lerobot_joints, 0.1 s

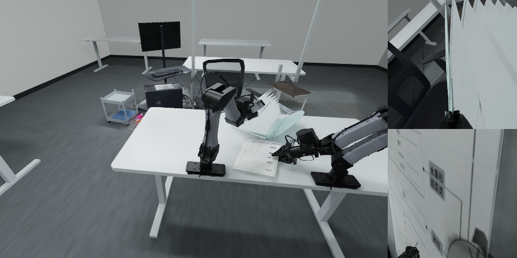R joints 66 62 6 19 -4 87, 104 -53 43, 27 75 -61, -20 -58 -79, 30. L joints -37 92 35 54 -8 39, 373 51 200, 87 -49 -7, -42 -65 -63, 2. Camera -690 295 715, 83 9 -55, 11 -99 0
{"right_j1.pos": 66.4, "right_j2.pos": 62.3, "right_j3.pos": 6.1, "right_j4.pos": 19.0, "right_j5.pos": -4.1, "right_j6.pos": 87.2, "right_grip.pos": 32, "left_j1.pos": -37.4, "left_j2.pos": 92.5, "left_j3.pos": 34.7, "left_j4.pos": 54.1, "left_j5.pos": -8.4, "left_j6.pos": 39.1, "left_grip.pos": 2}

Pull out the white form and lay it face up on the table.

{"right_j1.pos": 66.2, "right_j2.pos": 56.5, "right_j3.pos": 9.0, "right_j4.pos": 1.9, "right_j5.pos": -4.5, "right_j6.pos": 85.4, "right_grip.pos": 32, "left_j1.pos": -37.4, "left_j2.pos": 92.5, "left_j3.pos": 34.7, "left_j4.pos": 54.1, "left_j5.pos": -8.4, "left_j6.pos": 39.1, "left_grip.pos": 0}
